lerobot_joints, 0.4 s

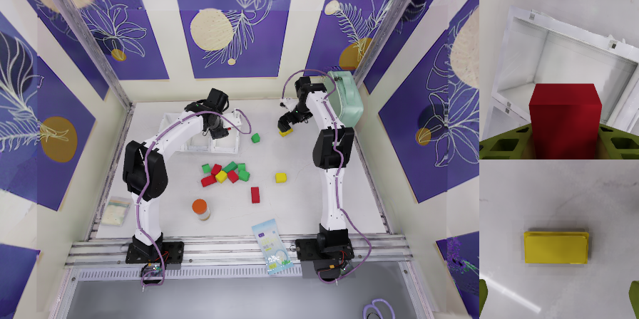R joints 4 143 137 -71 -7 -28, 532 -248 70, 20 14 -97, 55 -84 -1, 93. L joints -29 118 104 -46 -4 49, 462 65 140, 47 -17 -87, -87 -27 -42, 31. Camera -112 -8 853, 51 0 -86, -2 -100 -1
{"right_j1.pos": 4.3, "right_j2.pos": 143.1, "right_j3.pos": 137.1, "right_j4.pos": -71.3, "right_j5.pos": -7.0, "right_j6.pos": -28.0, "right_grip.pos": 100, "left_j1.pos": -29.1, "left_j2.pos": 117.7, "left_j3.pos": 104.2, "left_j4.pos": -46.1, "left_j5.pos": -4.4, "left_j6.pos": 49.4, "left_grip.pos": 33}

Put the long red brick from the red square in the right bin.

{"right_j1.pos": 4.2, "right_j2.pos": 143.1, "right_j3.pos": 137.2, "right_j4.pos": -71.1, "right_j5.pos": -7.0, "right_j6.pos": -27.9, "right_grip.pos": 100, "left_j1.pos": -27.4, "left_j2.pos": 119.1, "left_j3.pos": 103.4, "left_j4.pos": -39.5, "left_j5.pos": -4.5, "left_j6.pos": 56.4, "left_grip.pos": 22}
